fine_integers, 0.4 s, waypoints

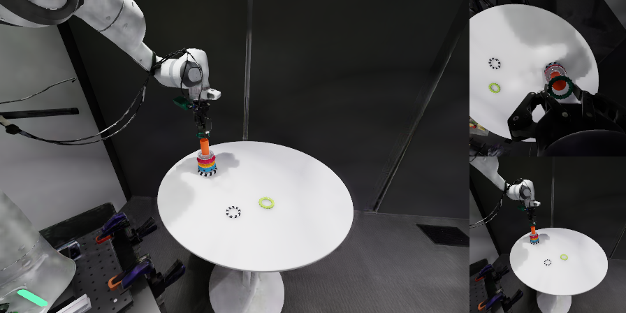R 623 190 221, -1 1 -100, 17 99 1, 64. Camera 198 -488 544, 59 64 -49, 73 -68 0
62254,19034,22149,-2646,-31241,-159,6419

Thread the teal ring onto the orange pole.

62627,19163,21846,-2729,-31255,-107,2459
